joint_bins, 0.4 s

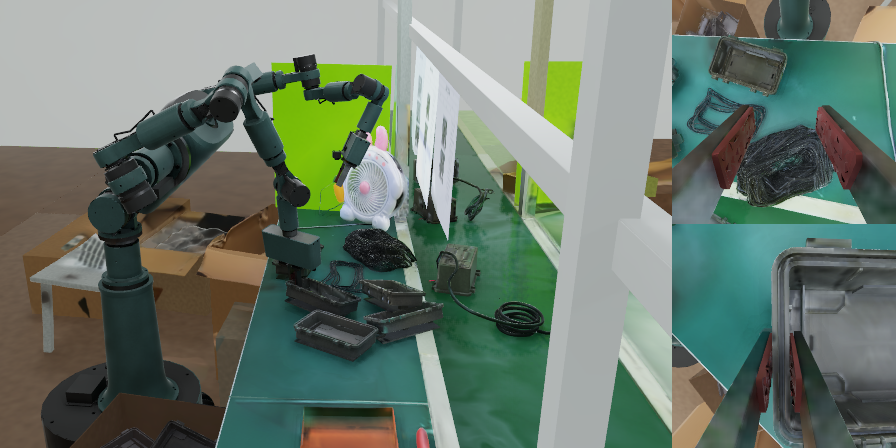R joints 72 81 107 99 -36 19 -28, 349 -229 60, 6 13 -99, 88 -48 -1, 8. L joints 123 -92 -2 43 57 108 117, 424 134 227, -41 -19 -89, -20 97 -11, 38. Camera 618 -1838 814, -10 93 -34, 99 10 0

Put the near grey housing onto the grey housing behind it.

149 117 139 126 131 156 122 0 128 128 128 128 128 128 128 111
